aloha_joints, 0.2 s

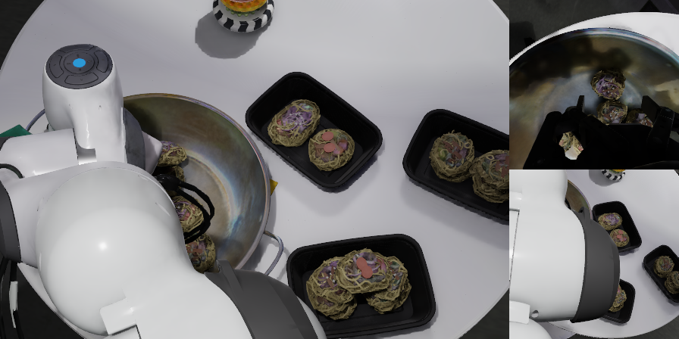R joints -4 40 -4 -99 15 140 80, 674 -80 72, 5 11 -99, 99 -14 4, 88. Camera 141 -13 1105, 40 -25 -88, -53 -85 0
[-0.075, 0.696, -0.078, -1.725, 0.256, 2.441, 1.402, 1.00]

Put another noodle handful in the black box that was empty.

[-0.081, 0.732, -0.061, -1.721, 0.269, 2.484, 1.379, 1.00]
